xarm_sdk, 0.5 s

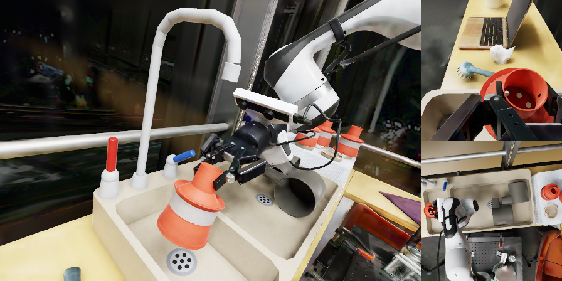R 534 319 236, -9 90 -42, 100 10 0, 46. Camera 313 576 428, 64 -69 -34, -66 -72 23
arm.set_servo_cartesian([533.7, 319.0, 235.8, -179.3, -65.4, 95.0])
arm.set_gripper_position(434)

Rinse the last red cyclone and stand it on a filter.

arm.set_servo_cartesian([534.4, 322.5, 248.9, -179.5, -66.1, 95.1])
arm.set_gripper_position(52)
